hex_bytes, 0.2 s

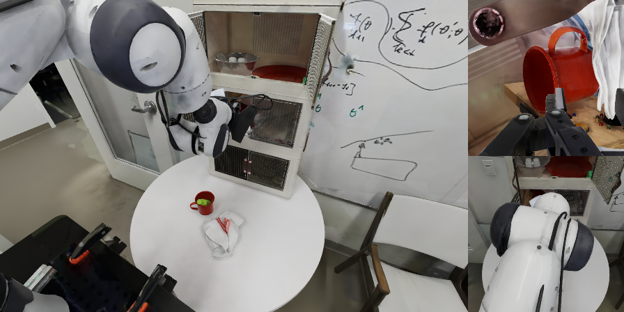R 3 412 784, 26 48 84, -47 82 -33, 44. Camera 821, 0 62 78, 100 0 0

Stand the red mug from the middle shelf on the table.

7BB7BB9277EE84D7D37F6
